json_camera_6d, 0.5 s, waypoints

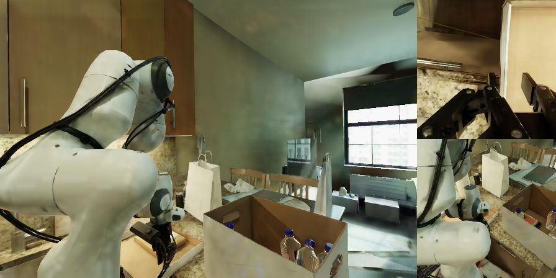R -176 481 649, 2 100 -1, -78 2 62, 32. Camera 547, -2 -100 0
{"arm": {"position": [-0.176, 0.481, 0.649], "rotation": [-0.621, 0.008, -0.784, -0.784, 0.022, 0.621], "gripper": 0.032}}

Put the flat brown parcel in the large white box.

{"arm": {"position": [-0.173, 0.526, 0.654], "rotation": [-0.619, -0.001, -0.785, -0.785, 0.020, 0.619], "gripper": 0.032}}
